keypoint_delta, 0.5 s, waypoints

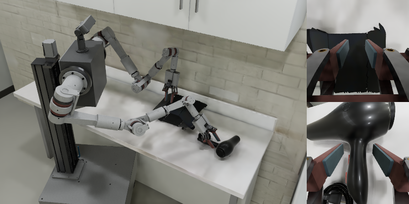R 366 1243 1384, 57 76 -31, -62 15 -77, 56. L 99 1116 1659, -11 98 -18, -86 0 51, 33. Camera 1290, 0 56 83, 100 0 0

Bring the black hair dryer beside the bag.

R508512496502500505496502498 L500500500496500502504500497
